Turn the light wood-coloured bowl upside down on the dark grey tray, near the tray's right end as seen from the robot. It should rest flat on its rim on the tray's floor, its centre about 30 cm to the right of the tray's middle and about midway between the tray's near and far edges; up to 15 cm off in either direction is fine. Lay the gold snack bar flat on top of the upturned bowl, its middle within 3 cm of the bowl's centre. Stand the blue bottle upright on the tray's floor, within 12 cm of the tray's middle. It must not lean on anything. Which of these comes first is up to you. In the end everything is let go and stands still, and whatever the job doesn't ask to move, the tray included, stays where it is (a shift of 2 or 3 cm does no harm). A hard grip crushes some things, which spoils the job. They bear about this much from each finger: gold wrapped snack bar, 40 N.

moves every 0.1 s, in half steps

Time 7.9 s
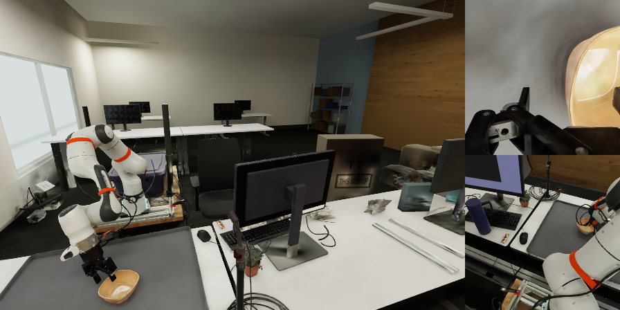C516 R367696432534593491591464477084e318557521

R500500500500500500460
R500500500500500500460
R500500500500500500460
R500500500500500500460
R500500500500500500460
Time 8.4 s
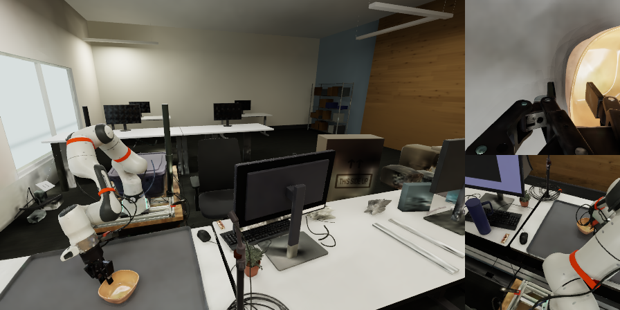C516 R367696432534593491591464477027e318557521

R500500500500500500466
R500500500500500500480
R500500500500500500495
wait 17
R496464501500498513496
R490426500499496528496
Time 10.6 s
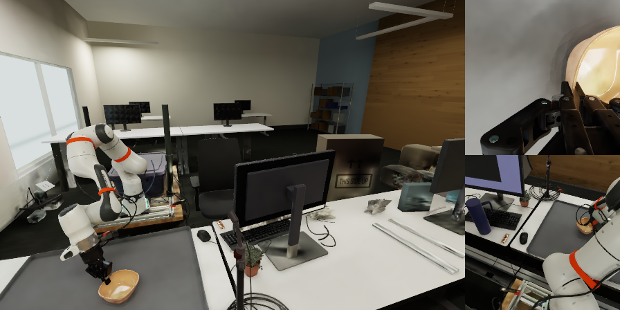C516 R366695433533594492591466477004e320556522

R480398498499494544496
R474376493496492554496
R467380487494492558496
R459398484493492559496
R447422478493492556496
